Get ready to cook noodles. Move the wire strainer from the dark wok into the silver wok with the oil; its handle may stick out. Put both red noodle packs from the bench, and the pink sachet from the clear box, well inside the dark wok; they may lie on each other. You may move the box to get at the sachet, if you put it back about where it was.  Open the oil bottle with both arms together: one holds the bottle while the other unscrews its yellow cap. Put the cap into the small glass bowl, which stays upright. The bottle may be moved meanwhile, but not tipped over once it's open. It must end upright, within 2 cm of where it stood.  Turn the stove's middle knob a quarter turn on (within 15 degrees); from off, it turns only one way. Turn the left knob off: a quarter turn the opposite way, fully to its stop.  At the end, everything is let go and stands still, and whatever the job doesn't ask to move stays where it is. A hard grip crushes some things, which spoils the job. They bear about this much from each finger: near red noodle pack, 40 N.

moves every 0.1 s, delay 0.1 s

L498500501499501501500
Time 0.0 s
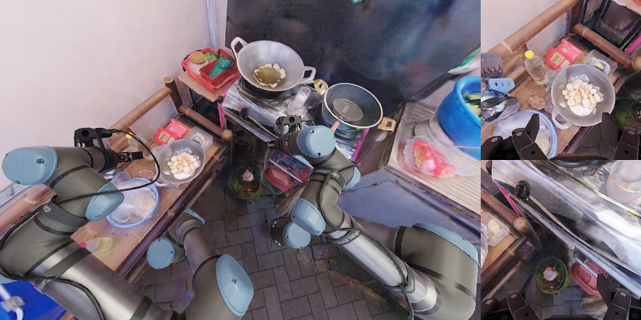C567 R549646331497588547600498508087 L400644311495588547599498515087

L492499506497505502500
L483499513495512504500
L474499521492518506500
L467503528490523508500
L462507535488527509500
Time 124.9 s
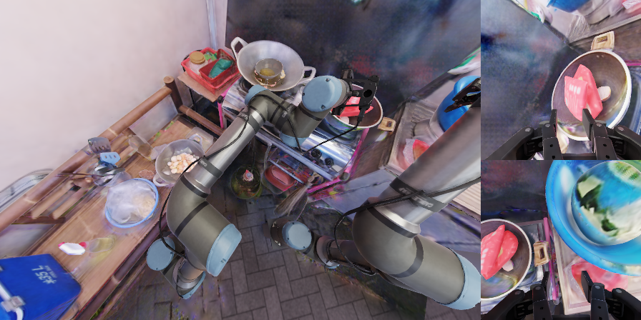C567 R669583324523594525573500432048 L607599360572547551502572431039

done
